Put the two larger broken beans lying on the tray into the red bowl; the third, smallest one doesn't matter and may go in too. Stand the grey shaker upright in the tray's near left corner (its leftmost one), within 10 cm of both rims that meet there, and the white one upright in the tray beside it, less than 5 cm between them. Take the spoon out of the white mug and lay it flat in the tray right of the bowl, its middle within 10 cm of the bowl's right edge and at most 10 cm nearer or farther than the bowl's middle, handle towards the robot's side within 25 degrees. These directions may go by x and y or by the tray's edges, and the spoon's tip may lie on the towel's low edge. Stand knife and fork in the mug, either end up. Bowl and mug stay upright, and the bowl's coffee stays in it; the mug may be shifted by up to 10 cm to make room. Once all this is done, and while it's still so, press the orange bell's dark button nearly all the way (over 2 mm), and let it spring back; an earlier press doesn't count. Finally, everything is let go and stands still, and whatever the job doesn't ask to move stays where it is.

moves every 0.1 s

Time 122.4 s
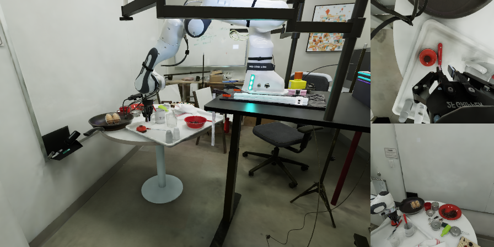C521 R437608535492600504527498596023e513466486

R505515494498497499500
R500508496498498500500
R498501497
R497497500
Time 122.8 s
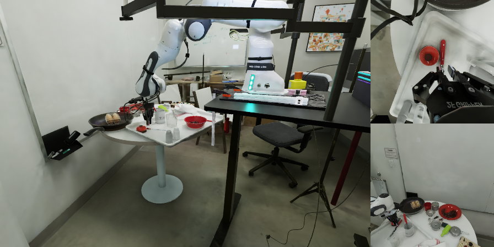C521 R438612534493600503526499597023e513469486

R498496501
R500496501
R502497499
R502497498
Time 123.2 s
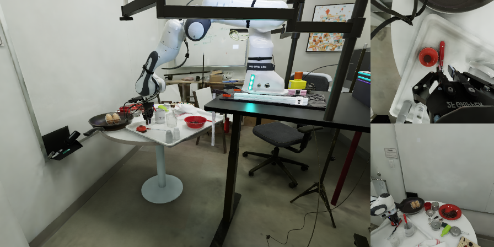C521 R437612535492600502525500597023e513469487

R502497497
R502497498
R502497499
R503497499
